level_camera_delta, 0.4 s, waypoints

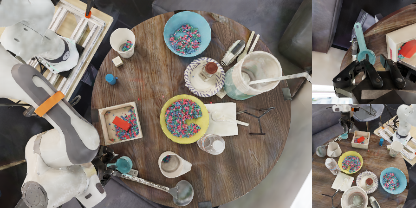R -149 853 -106, 32 94 9, 10 -13 99, 33. Camera 919, 0 99 11, 100 0 0

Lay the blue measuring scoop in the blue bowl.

R525521507502485494499
